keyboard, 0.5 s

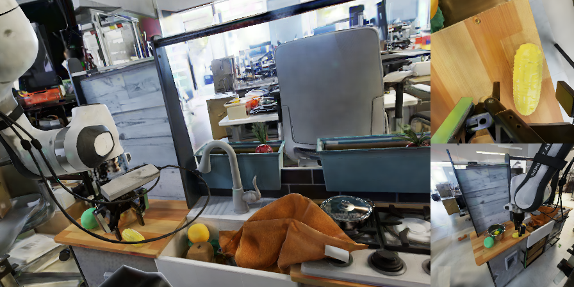R -306 386 598, 0 100 0, -67 0 -74, 66. Camera 424, -6 30 95, 98 19 0

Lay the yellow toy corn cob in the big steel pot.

> f12 s2
